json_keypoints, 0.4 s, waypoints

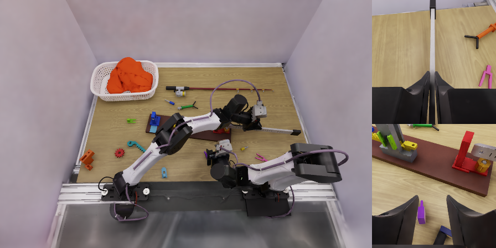R 171 -81 77, 95 24 -22, 25 -97 0, 43. L 278 -313 89, -12 -96 -26, -99 12 1, 8. Camera -183 49 938, 49 -1 -87, -1 -100 1
{"right": {"points": [57.3, -109.9, 103.3, 163.0, -50.7, 76.7, 178.5, -111.4, 77.0]}, "left": {"points": [292.0, -197.9, 119.9, 263.9, -311.3, 89.1, 291.5, -314.7, 89.0]}}

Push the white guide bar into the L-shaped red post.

{"right": {"points": [57.6, -110.0, 103.4, 163.2, -50.5, 76.8, 178.9, -112.0, 77.1]}, "left": {"points": [291.5, -197.2, 122.1, 264.4, -310.6, 91.9, 284.2, -313.6, 92.0]}}
